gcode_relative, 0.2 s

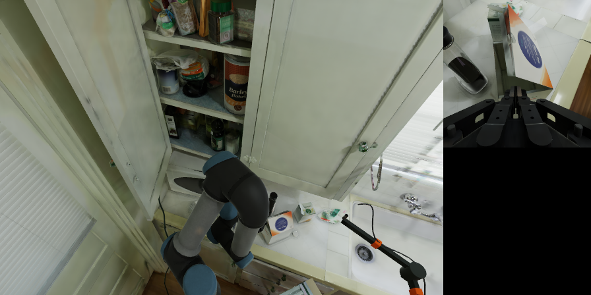R 384 182 166, 66 -11 -75, -17 -99 0, 1. Camera -5 -200 1322, 25 60 -76, 93 -37 1

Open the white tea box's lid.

G91 G1 X6.2 Y-5.3 Z0.9 A0.0 B0.0 C0.0 S0.2
